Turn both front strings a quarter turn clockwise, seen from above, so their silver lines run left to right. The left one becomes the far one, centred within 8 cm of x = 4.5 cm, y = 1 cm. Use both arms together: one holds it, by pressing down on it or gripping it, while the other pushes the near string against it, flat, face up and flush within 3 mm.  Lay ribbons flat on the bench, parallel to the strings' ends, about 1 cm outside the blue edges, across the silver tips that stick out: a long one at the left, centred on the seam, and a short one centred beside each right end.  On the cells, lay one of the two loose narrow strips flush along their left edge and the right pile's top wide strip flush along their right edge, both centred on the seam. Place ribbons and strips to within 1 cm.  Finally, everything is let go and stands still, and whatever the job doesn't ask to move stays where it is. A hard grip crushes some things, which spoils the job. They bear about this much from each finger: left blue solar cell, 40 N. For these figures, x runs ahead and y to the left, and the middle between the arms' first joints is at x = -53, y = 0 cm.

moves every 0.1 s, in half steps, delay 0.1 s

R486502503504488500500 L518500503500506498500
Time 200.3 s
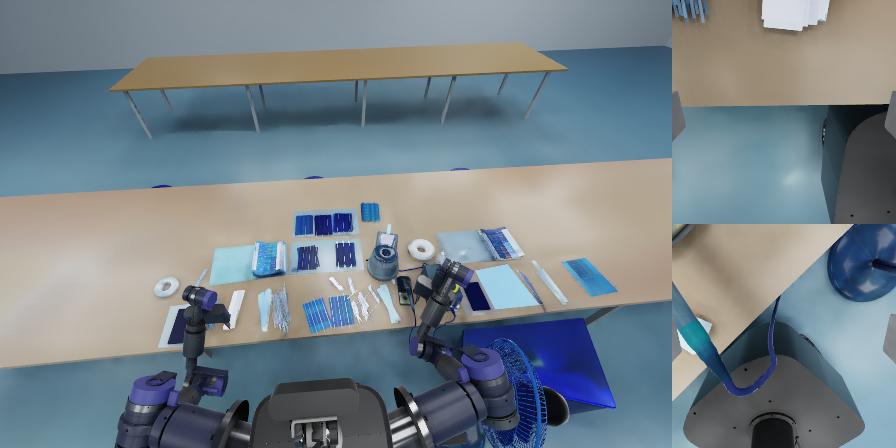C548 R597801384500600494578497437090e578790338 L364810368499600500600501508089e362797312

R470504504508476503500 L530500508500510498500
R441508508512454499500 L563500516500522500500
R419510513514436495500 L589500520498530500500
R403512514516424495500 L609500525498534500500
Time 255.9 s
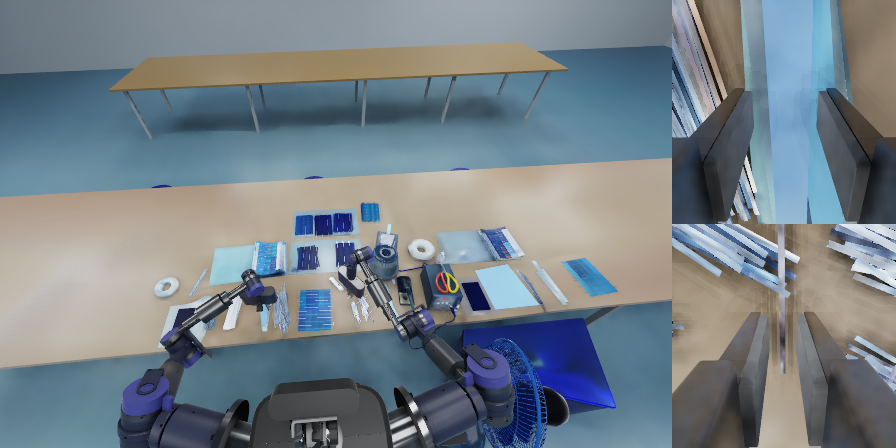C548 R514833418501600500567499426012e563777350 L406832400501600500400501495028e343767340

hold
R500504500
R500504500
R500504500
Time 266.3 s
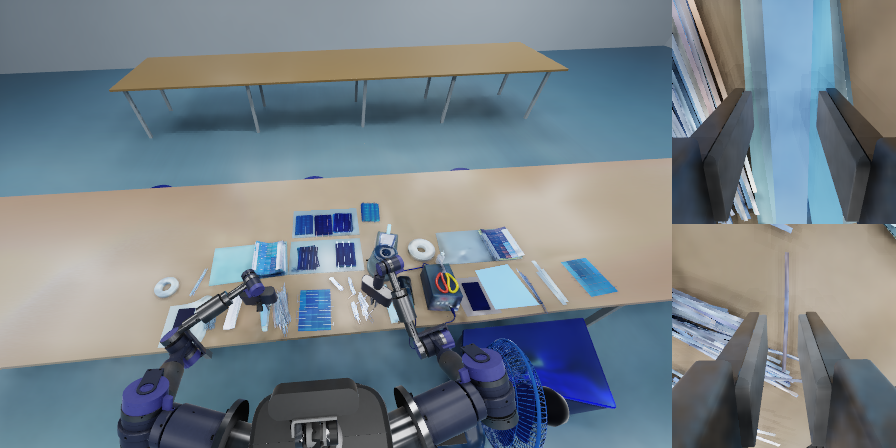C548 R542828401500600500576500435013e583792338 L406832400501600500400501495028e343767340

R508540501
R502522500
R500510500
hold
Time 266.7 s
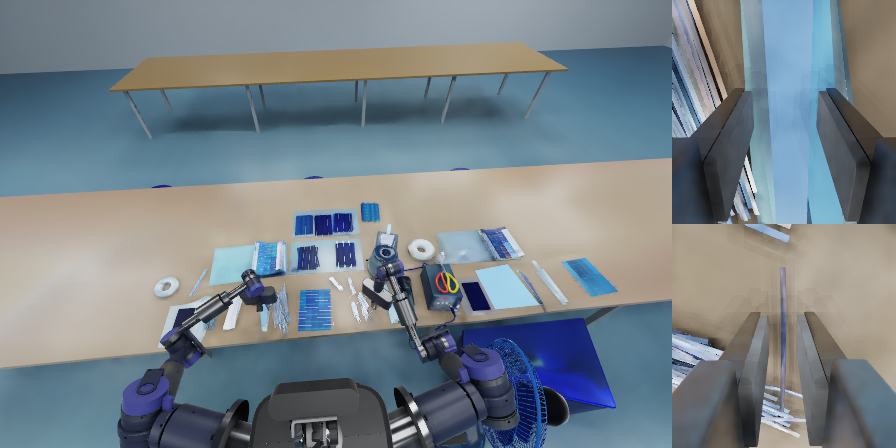C548 R543834402500600500575500434012e584793335 L406832400501600500400501495028e343767340

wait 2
R500502500500502500500
R502504498500504500500
hold
R500504500
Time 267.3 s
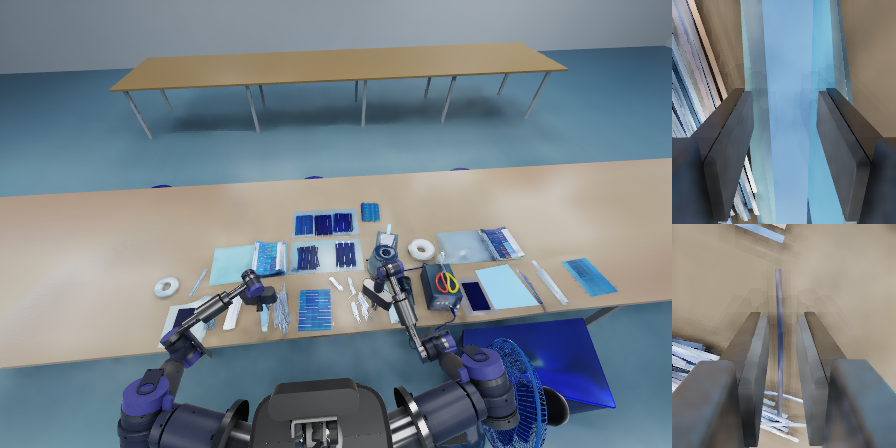C548 R544835401500600500574500433012e584794335 L406832400501600500400501495028e343767340

R500506500
R500504500
R500504500
R500504500
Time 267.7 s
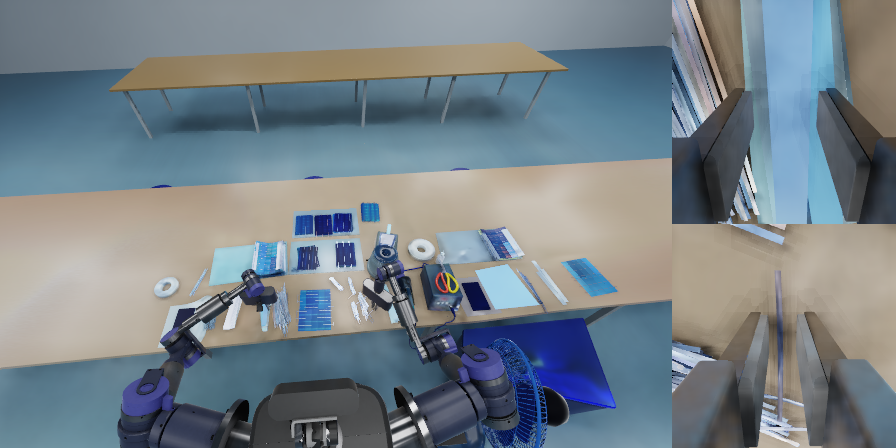C548 R544835402500600500574500433012e584794335 L406832400501600500400501495028e343767340

hold
R500504500
R500506500
hold
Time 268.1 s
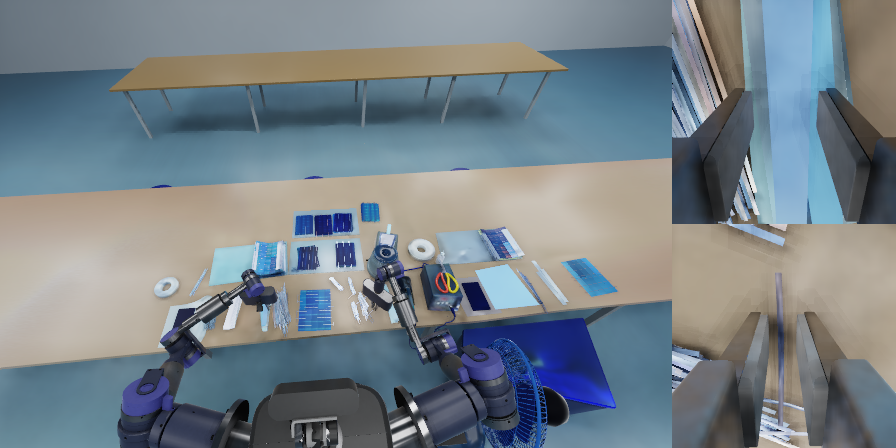C548 R544836402500600500574500433012e584794334 L406832400501600500400501495028e343767340

R500500500
hold
R500500500
R500498498
R500496498
hold
R500500500500500500489
R500500500500500500489
hold
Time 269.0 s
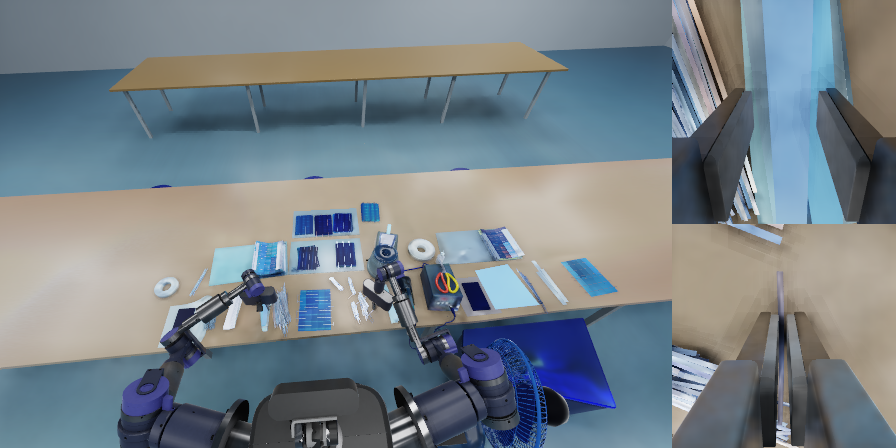C548 R544836402500600500574500433004e584794334 L406832400501600500400501495028e344768340

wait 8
L498502500500498504500
L496504498499496508500
L496502498499498508500
hold
